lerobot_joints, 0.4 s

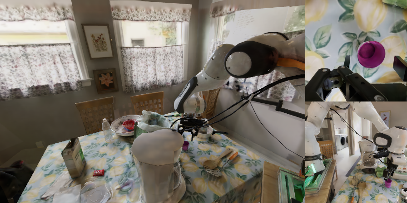R joints -4 38 -19 -111 33 139 15, 551 -197 82, -1 19 -98, 87 49 8, 70. Camera 228 477 663, 63 -69 -36, -75 -66 -7
{"j1.pos": -4.3, "j2.pos": 38.1, "j3.pos": -18.7, "j4.pos": -111.3, "j5.pos": 33.1, "j6.pos": 138.9, "j7.pos": 14.9, "grip.pos": 80}

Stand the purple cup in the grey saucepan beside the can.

{"j1.pos": -5.4, "j2.pos": 40.1, "j3.pos": -17.2, "j4.pos": -110.0, "j5.pos": 34.4, "j6.pos": 140.0, "j7.pos": 14.4, "grip.pos": 80}
